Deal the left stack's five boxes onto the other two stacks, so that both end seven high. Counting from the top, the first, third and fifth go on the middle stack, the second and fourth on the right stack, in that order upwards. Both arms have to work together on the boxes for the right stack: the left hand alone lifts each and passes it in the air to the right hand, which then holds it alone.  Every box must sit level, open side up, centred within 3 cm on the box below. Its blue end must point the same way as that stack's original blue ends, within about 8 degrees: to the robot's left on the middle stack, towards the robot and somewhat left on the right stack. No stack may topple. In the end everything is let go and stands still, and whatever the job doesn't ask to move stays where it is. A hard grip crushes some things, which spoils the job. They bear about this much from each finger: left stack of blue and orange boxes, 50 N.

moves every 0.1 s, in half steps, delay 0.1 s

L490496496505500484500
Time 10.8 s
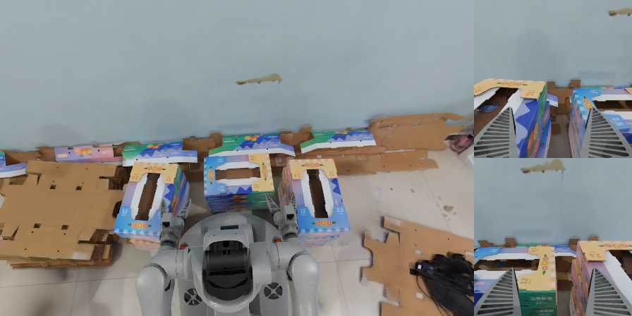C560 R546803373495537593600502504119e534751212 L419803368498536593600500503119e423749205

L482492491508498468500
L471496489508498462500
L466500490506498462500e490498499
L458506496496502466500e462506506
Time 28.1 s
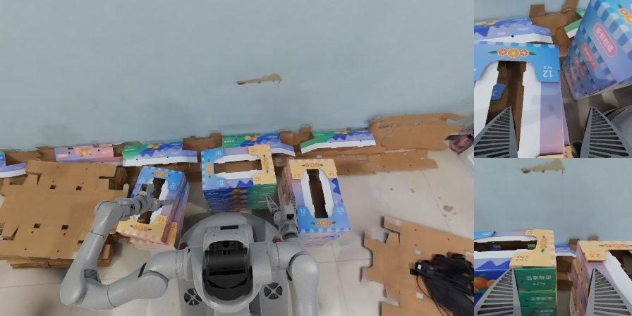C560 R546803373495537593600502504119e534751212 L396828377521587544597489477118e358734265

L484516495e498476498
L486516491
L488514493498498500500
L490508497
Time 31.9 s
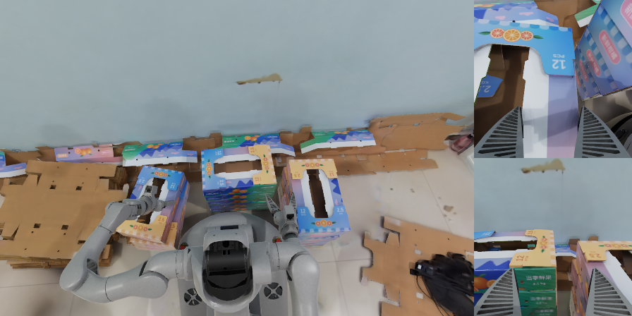C560 R546803373495537593600502504119e534751212 L394845383519588544597489480094e357733275

L500470498e501522484
L500464494e501524482
L500448504
L500444502
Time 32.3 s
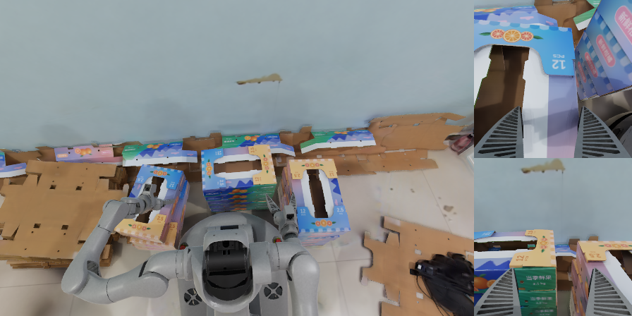C560 R546803373495537593600502504119e534751212 L394838383519588544597489480094e357734273

L500468498
L500492498
hold
hold
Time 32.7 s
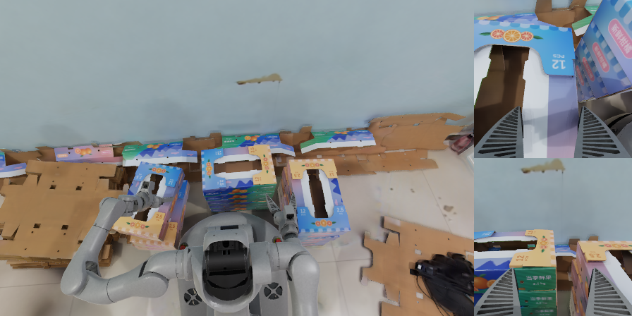C560 R546803373495537593600502504119e534751212 L394834383519588544597489480094e357734272

R496494500506498494500 L492480508504500500500
R492486500510496491500 L481462517510500503500
R486490499515494487500 L472454533520500505500
R484492501517492485500 L472458537526500505500
R482496501515492487500 L478462535524498503500
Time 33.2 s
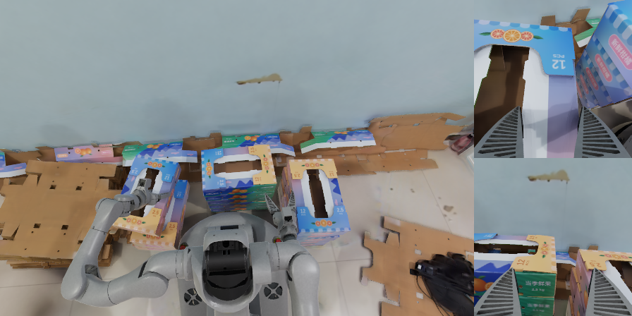C560 R544801374495528596599492508119e536750211 L389825390516582555598496479094e358736267

R478490505515492483500 L484462537526500505500e508510462
R473482511519492479500 L484454549534502510500e508510460
R480484509515494487500 L494472530522502507500
R475480513515496487500 L507474526522504507500
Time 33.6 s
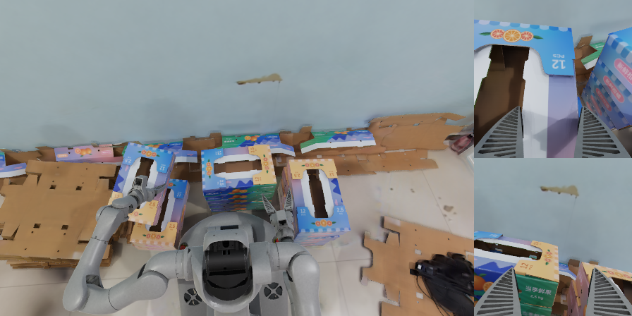C560 R540798375493519598597479511119e538752212 L386818398512572569597504478094e360739260

R469472518519494479500 L506460540531506514500
R461462526521492475500 L526458541535510514500
R457456528519494475500 L536462538533512514500
R454450532519494475500 L550464533531514516500
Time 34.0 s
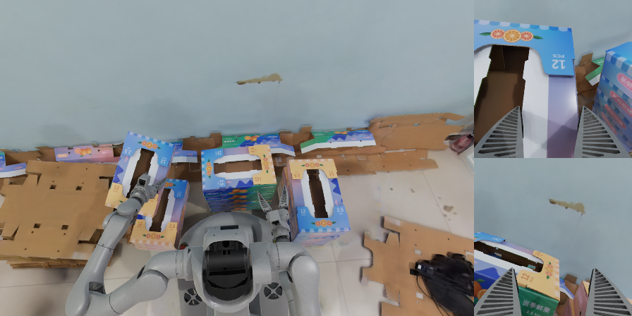C560 R533792379491508599592462512119e538756214 L389810407510555583595520475094e361742256

R454448534519494475500 L559464531531514518500
R473468523511498485500 L539478518519508511500
R477468521509498486500 L541478514517510513500
R471458527513496481500 L553474519521512517500
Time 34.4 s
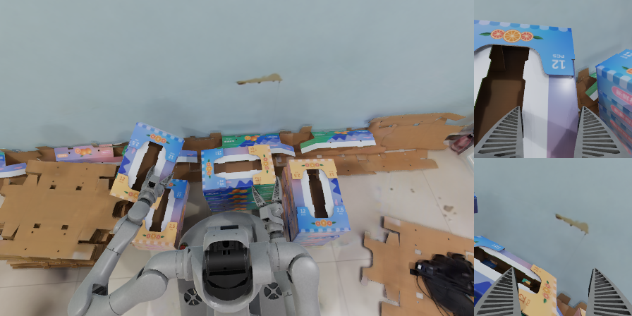C560 R526785384488501599585448510119e538761217 L398805411511543590590534473093e361744257

R473460525511496485500 L551478515517512513500
R475460525511498485500 L551474517517512515500
R469454526511496481500 L561472519521512519500
R473458525511496483500 L557472517519512515500e499510528
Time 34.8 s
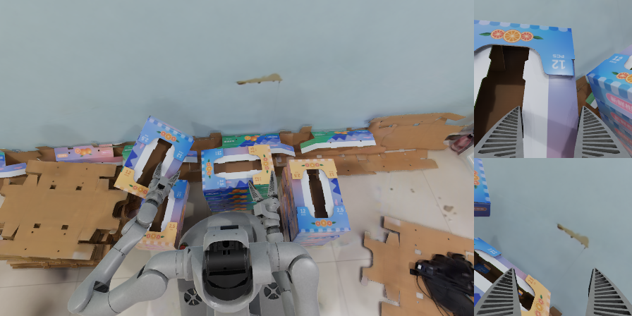C560 R520777388485495599577436508119e538766220 L409802414514533593583548471093e361744262

R473458525511496483500 L557470517517512515500e498510530
R469454528511494481500 L563470517519512517500
R473454527509494482500 L563468517519512517500
R475454525509496482500 L563464519519512517500
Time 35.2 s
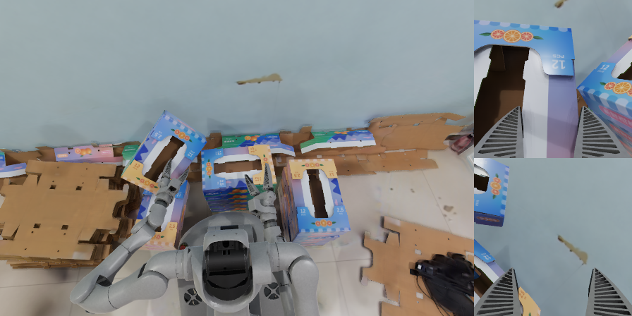C560 R515769393481491598567426506119e538771224 L421799416519524595575559470093e360746269

R475452527511494481500 L567464519519512519500
R475454525511494483500 L563464519517512519500
R479454525509494480500 L561460521517512519500e506530532
R479452525509494480500 L565462519517512521500e511542529
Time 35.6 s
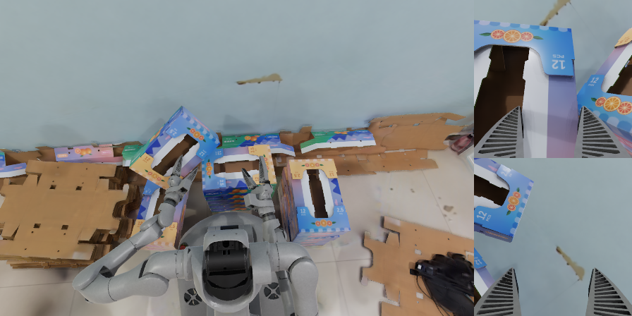C560 R510762398475488596557418505119e540778230 L435795418525517595564571471093e360748278

R479450525511494483500 L565464519517510519500
R481452525509494480500 L563460521517508519500
R483452525509494480500 L563456523515508519500
R485448527511494481500 L565456523515508519500
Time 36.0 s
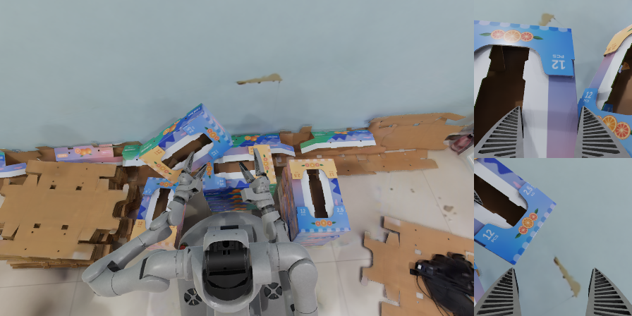C560 R505754402469487594545411503119e542785239 L449791420530513595551582473093e363756285

R485450527509494480500 L565454523515508519500
R485450525509494480500 L563452523515508519500
R485448523511494481500 L563450523515506519500
R491464516507496486500 L537464518509502510500
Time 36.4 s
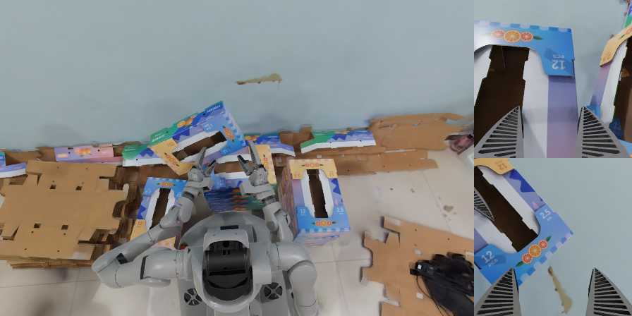C560 R501746407462487592533406500119e545792250 L463786423534509593537590477093e367762294

R491464516507496486500 L535460520507502510500
R489460521507494482500 L549462518509504516500
R485450525509492480500 L561450523511504519500
R487460515507494488500 L537458520509502512500
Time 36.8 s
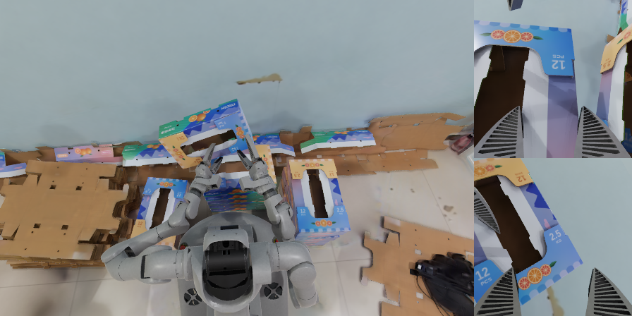C560 R499739411457488590522403498119e549796263 L473781426536509593527594480093e372766304

R483454521509494484500e510518581 L549444526509502516500
R478446533509490474500e520516621 L572438532511502527500e561518595
R472430547511488471500 L584414544513498529500e582510622
R465426552511488473500 L584414548513496529500
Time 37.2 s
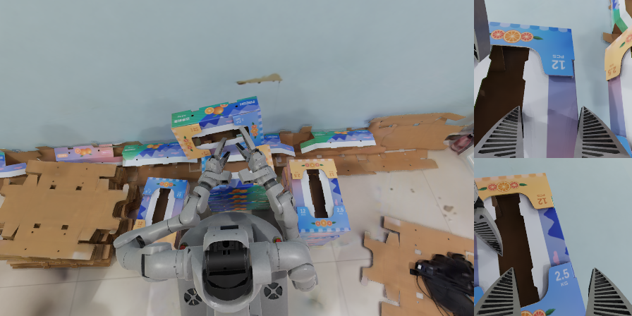C560 R494732417450492586508400495119e552799282 L486773430536511593509598485093e380768318

R480448535509494484500 L548434534509498514500
R495470514506498494500 L515456519506498502500
R498494500 L496488508
L496496504
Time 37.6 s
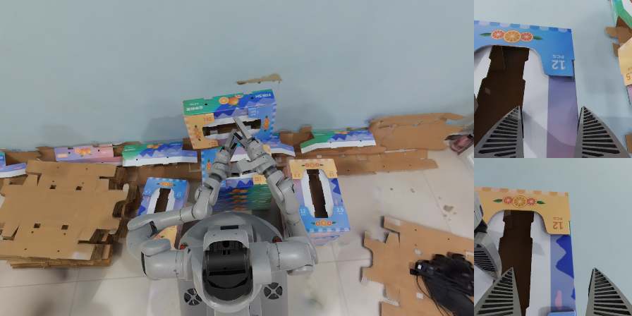C560 R492725421447492584502400492119e555798297 L492765434535510593503599488093e389767331

L496496504
L496496502
L496498502
hold
hold
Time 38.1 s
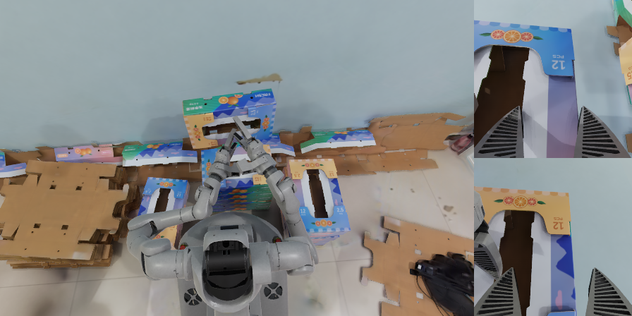C560 R492725421447492584501400491119e554798299 L492765434534510593503599488093e389767331

hold
R485500523
R474500541
R474496543
R487492525
R489494519
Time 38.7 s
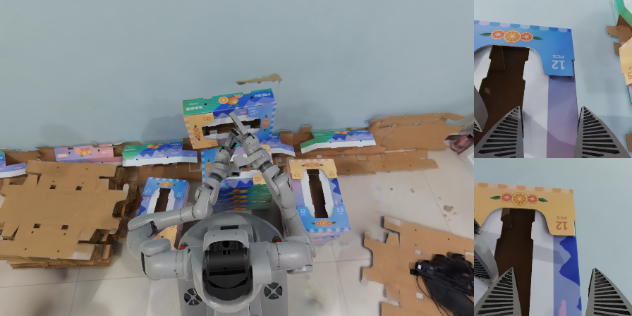C560 R488725428447493584501400492119e552798304 L492765434534510593503599488093e389767331

R485496519
R485496521
R489494517
R491494514
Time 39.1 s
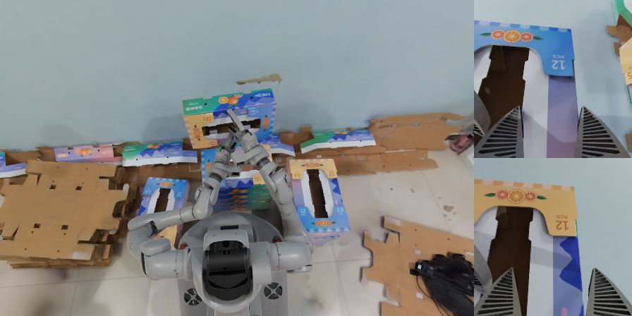C560 R486725431447493584501400492119e551797307 L492765434534510593503599488093e389767331

R494496510
R494498508
R492498508
R492498510
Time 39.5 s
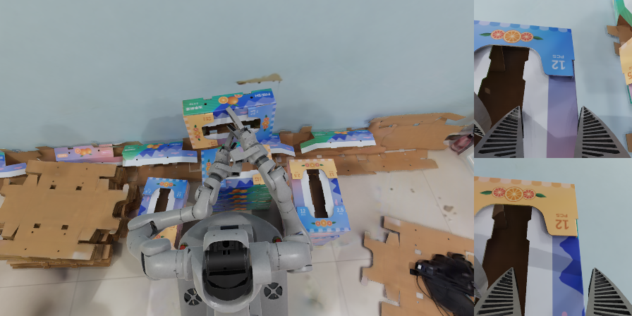C560 R485725433447492584501400492119e550797309 L492765434534510593503599488093e389767331

R492496510
R494498508
R496498504500500502494
R498498502500500500494
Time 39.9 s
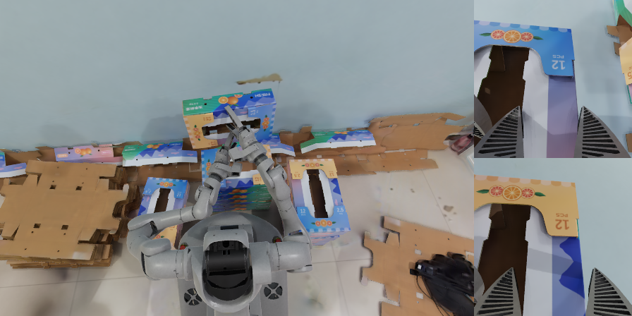C560 R484724434447492584501400492118e550796310 L492765434534510593503599488093e389767331

R498498500500500500488
R496500500498500500488
R496502500498500500488
R498498498500500502488
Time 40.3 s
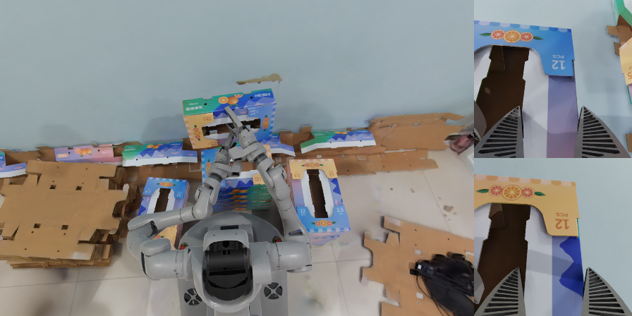C560 R484724435447493584501400492100e549796311 L492765434534510593503599488093e389767331

R500500500500500500488
R500502500500500500488
R500502500500500500494
R500502500500500500494
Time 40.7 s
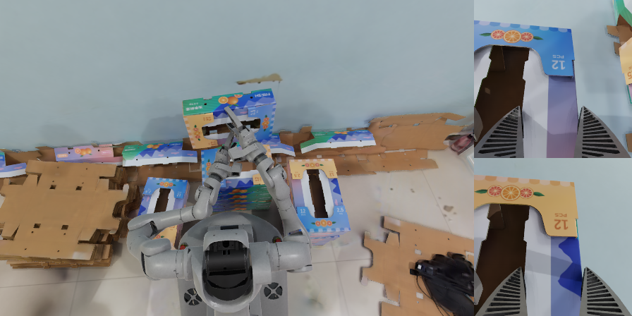C560 R484724435447493584501400492095e549796311 L492765434534510594503599488093e389767331

R500502500500500500494
R500502500500500500504
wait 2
L502500500500500500527
L502500500500500500527
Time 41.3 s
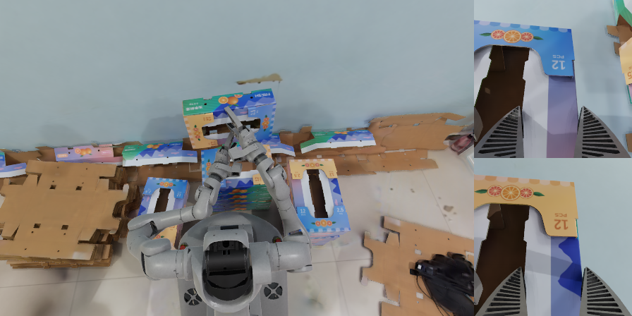C560 R484724435447492584501400492095e549796311 L492765434534510594503599489101e389767331

L500500500500500500518
hold
hold
hold
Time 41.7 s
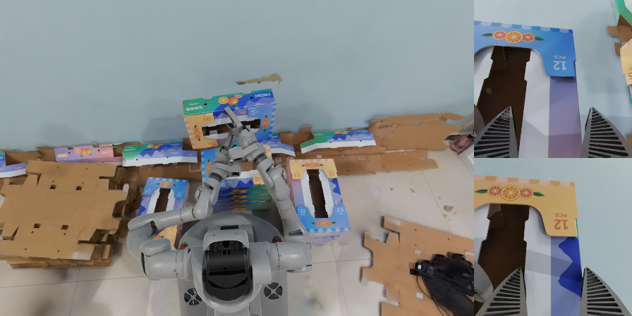C560 R484724435447492584501400492095e549796310 L492765434534510594503599489118e389768330

hold
L495504472504502502500
L491508443508502504500
R510500491498498504500 L492522427510504506500
R521500483494496506500 L494526428512504507500e477534437
R529498479494496506500 L498530426514504507500e480536429
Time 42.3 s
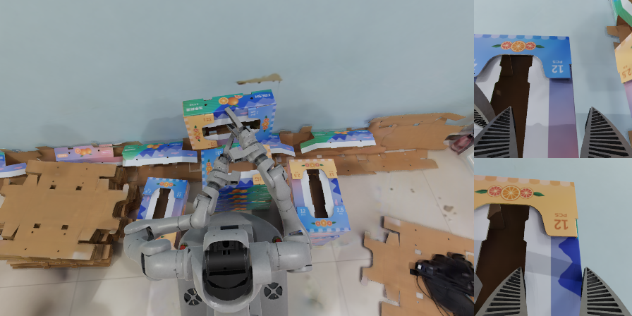C560 R485725433446493584503400494095e550796310 L490765423535502594499600498118e386770324

R519496483496496504500 L505532442508504504500
R529504473492496508500 L505534444508504506500
R546510460487494511500 L503526434514506507500
R552514455487494513500 L504536426514506509500
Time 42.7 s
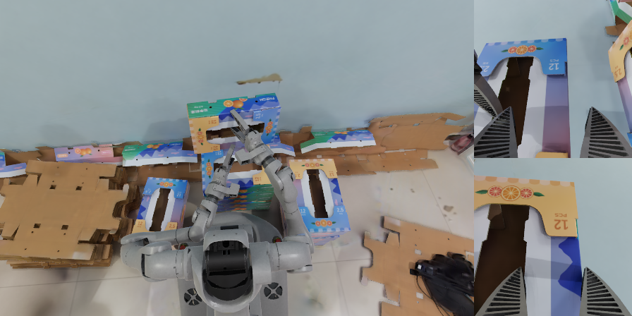C560 R492725428443495582509400501095e552797307 L490769411537495593496600507118e383775314

R534512468492494508500 L503530448508504506500e488514451
R534512466490496507500 L503532450508504506500e491516449
R544512458487496511500 L503534436514504507500
R552514453485494515500 L504546426514506507500
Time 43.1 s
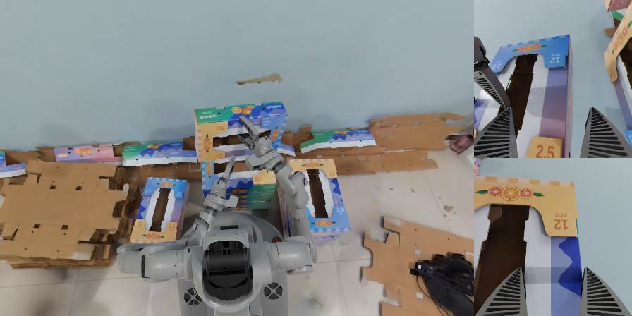C560 R500728420441498580516402509095e555798301 L490773400540487591492598517118e381777305

R536512468490496509500 L503534450508504504500
R534510466490498507500e522500469 L498530452510502504500
R542510454487496511500e528498459 L499530440514502505500
R551516450483498513500 L498542430514504505500
